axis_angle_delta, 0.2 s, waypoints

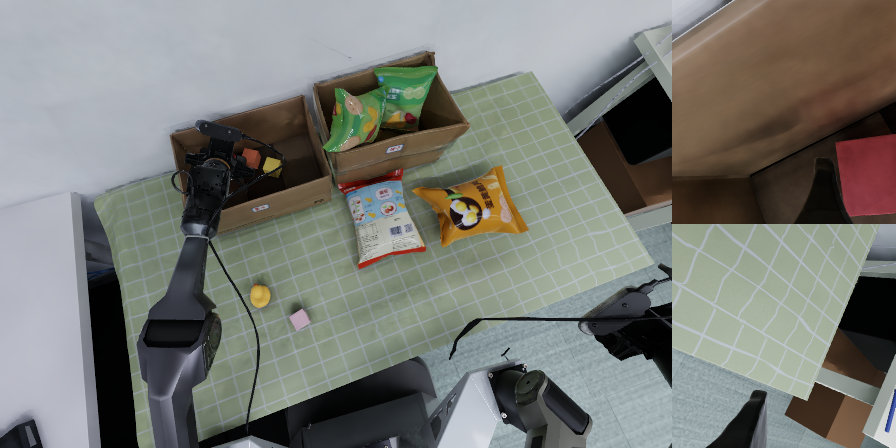R 139 -455 254, 49 -50 -71, 45 -56 70, 100. L 642 167 66, 63 2 -78, -35 -88 -31, 47. Camera 236 3 763, 25 -7 -97, -26 -97 0

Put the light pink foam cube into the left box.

right position: 0.0 0.0 0.0; rotation: -0.99 -0.12 0.08 0.1; gripper: 10.0
left position: 0.2 -0.2 -0.3; rotation: -0.26 -0.19 -0.95 0.6; gripper: 4.8
